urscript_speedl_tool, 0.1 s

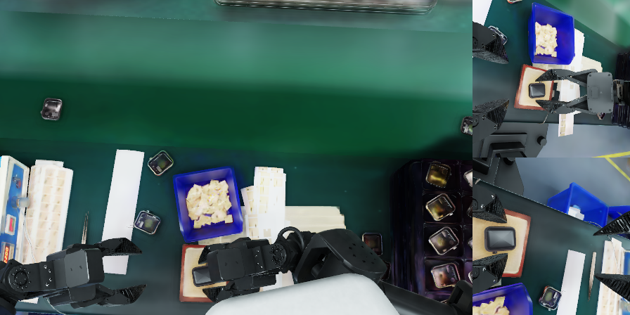R -59 1060 39, -63 77 -11, -17 0 99, 44. L -167 970 46, 63 77 11, 17 1 -99, 50. Camera 1089, 0 97 25, 100 0 0

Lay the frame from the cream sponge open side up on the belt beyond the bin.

speedl(in_tool([-0.008, 0.005, 0.003, -0.03, -0.02, 0.00]), a=5) # right
rq_move(124) # right
speedl(in_tool([0.000, 0.000, 0.000, 0.00, 0.00, 0.00]), a=5) # left
rq_move(119) # left
